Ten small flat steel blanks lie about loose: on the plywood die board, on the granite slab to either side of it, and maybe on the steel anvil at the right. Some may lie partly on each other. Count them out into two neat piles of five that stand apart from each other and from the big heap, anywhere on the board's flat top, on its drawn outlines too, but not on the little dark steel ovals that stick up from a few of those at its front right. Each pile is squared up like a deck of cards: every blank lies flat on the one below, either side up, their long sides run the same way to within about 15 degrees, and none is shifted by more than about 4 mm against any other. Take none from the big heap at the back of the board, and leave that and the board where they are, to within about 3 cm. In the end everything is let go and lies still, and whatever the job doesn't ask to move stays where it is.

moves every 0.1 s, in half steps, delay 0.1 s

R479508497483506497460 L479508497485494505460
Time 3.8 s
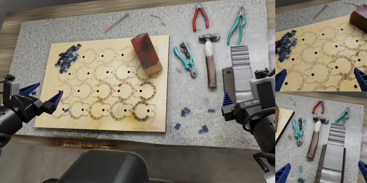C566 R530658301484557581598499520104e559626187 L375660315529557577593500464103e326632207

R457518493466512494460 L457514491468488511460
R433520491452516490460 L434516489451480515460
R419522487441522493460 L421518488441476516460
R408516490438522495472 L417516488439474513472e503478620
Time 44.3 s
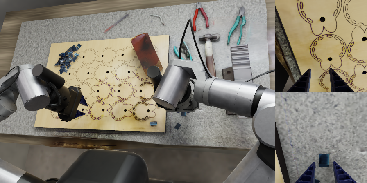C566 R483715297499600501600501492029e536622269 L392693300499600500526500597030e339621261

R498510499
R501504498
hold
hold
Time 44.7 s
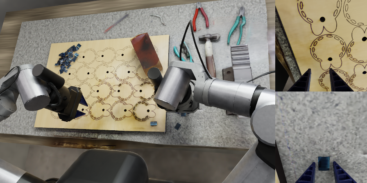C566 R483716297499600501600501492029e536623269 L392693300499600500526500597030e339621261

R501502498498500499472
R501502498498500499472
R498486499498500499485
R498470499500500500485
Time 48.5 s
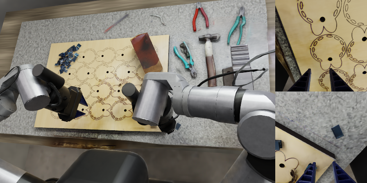C566 R469704286500600500558500418027e529611267 L392693300499600500526500597030e339621261

R545530492498446499500
R529526494497468501500
R515512498499484502500e516516500
R505504499
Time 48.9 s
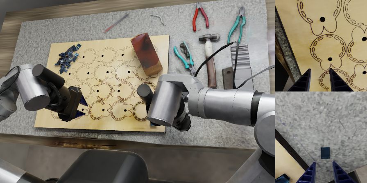C566 R477710285500600500583500444027e535616266 L392693300499600500526500597030e339621261

hold
hold
hold
R498518499
R499538497
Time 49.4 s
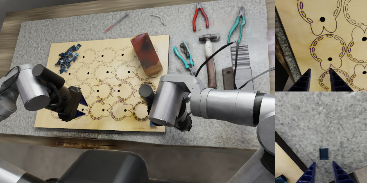C566 R477711285499600500583501444027e536617266 L392693300499600500526500597030e339621261

R500536493
R500522496
R500510500
R501504498
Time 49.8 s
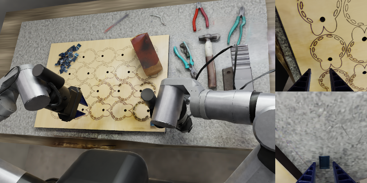C566 R477716284499600500583500444027e536619267 L392693300499600500526500597030e339621261

hold
hold
R500502500501498498473
R500502500501498498473
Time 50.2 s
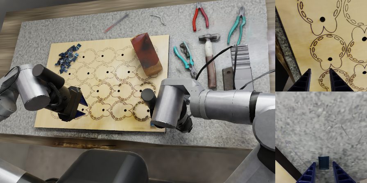C566 R477716284500600500583500445021e536619267 L392693300499600500526500597030e339621261

R498484499500500500486
R500468500500500500486
R483440506502520501486
R463422508502542501490
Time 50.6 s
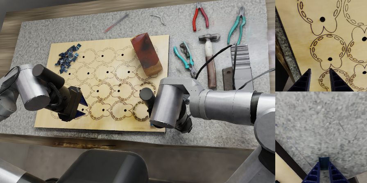C566 R477712283500600499581499442015e535617267 L392693300499600500526500597030e339621261

R442440515503562499490
R429468514503576499490
R426486512503580499490
R426494512501582498490
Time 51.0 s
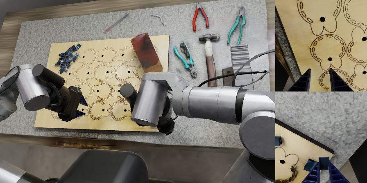C566 R464702285500600500543500410015e527611267 L392693300499600500526500597030e339621261

R443500510500562500490
R460502509502542501490
R481502505501520498490
R495500501
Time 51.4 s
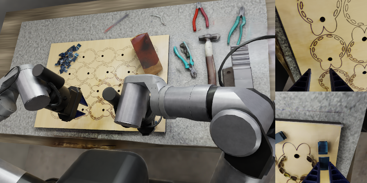C566 R454702287500600500502500400015e517607269 L392693300499600500526500597030e339621261

hold
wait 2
R511522502
R520546502500498500490
R515540498
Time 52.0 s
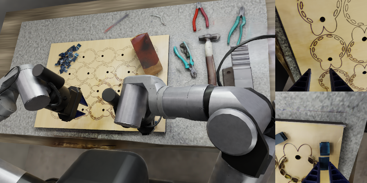C566 R454705287500600501503501400015e516608269 L392693300499600500526500597030e339621261

R507522497
R500510500
R499506497
hold
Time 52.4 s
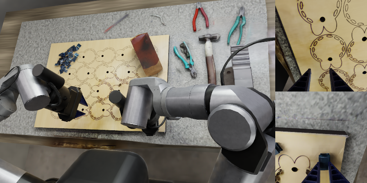C566 R456709287500600500503500400015e517609270 L392693300499600500526500597030e339621261

hold
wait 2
R500500500500498500516
R500498500500500500516
R500486500500500500513
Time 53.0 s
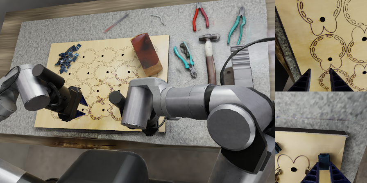C566 R456709287500600500503500400022e517609270 L392693300499600500526500597030e339621261

R500474500
R498448503
R498430503
R496432507
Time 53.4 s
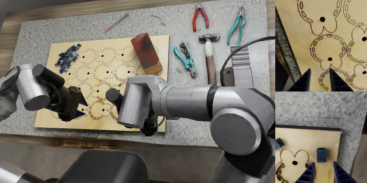C566 R456702286501600499503499400030e518607269 L392693300499600500526500597030e339621261

R499442506
R500468504e510498494
R498488503e507504500
hold
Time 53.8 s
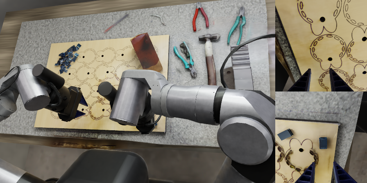C566 R456693287500600500503500400030e519605266 L392693300499600500526500597030e339621261

hold
hold
hold
hold
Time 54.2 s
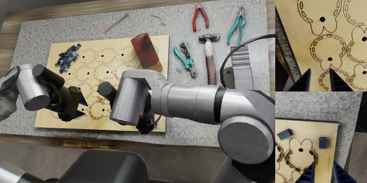C566 R456693287500600500503500400030e519605266 L392693300499600500526500597030e339621261

hold
hold
hold
hold
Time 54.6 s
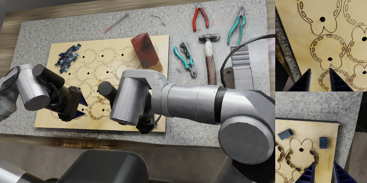C566 R456693287500600500503500400030e519605266 L392693300499600500526500597030e339621261

hold
hold
hold
hold
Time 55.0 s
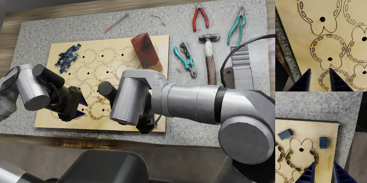C566 R456693287500600500503500400030e519605266 L392693300499600500526500597030e339621261

done
